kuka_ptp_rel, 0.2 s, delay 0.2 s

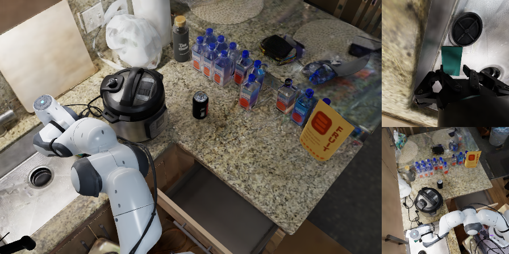R joints 38 64 23 -67 -33 133 -18, 482 621 67, 15 6 -99, -99 5 -14, 65. Camera -153 -152 1422, 53 18 -83, 31 -95 -1

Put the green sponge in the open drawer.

PTP_REL {A1 1.71, A2 2.40, A3 -0.95, A4 3.70, A5 -0.08, A6 -1.37, A7 -0.83}
GRIP(86.4)
